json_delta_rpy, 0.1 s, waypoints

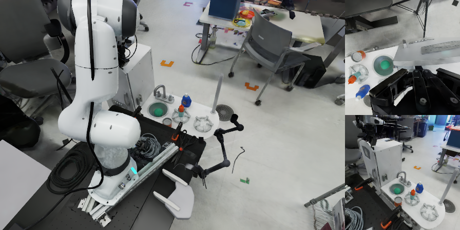R 489 351 394, -12 3 -99, 16 99 1, 0. Camera -208 -369 1154, 55 29 -78, 47 -88 0

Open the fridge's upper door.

{"arm": {"position": {"x": 5.1, "y": -0.2, "z": 4.2}, "rotation": {"roll": 0.0, "pitch": 0.3, "yaw": 0.5}}}
